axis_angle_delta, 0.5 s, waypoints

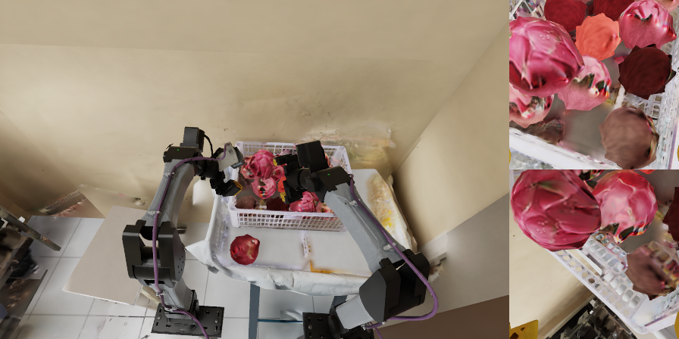R 381 -34 251, 52 44 -73, -70 -28 -66, 92. L 390 115 248, 33 -70 -64, -93 -34 -11, 93. Camera -93 40 885, 62 2 -78, 5 -100 2

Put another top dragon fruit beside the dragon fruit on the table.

right position: 6.3 -0.9 0.2; rotation: -0.22 0.30 -0.93 8.5; gripper: 9.3
left position: 8.0 -1.4 1.0; rotation: 0.37 -0.53 -0.76 6.4
